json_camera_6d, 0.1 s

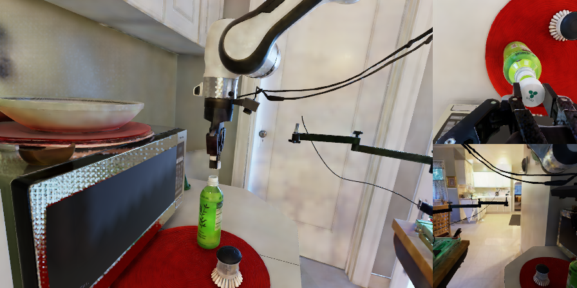R -4 50 614, -7 98 21, -20 19 -96, 29. Camera 428, 7 -97 -21
{"arm": {"position": [-0.004, 0.050, 0.614], "rotation": [0.977, 0.109, -0.183, -0.201, 0.191, -0.961], "gripper": 0.029}}

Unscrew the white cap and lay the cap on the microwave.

{"arm": {"position": [-0.004, 0.048, 0.614], "rotation": [0.975, 0.116, -0.191, -0.210, 0.192, -0.959], "gripper": 0.000}}
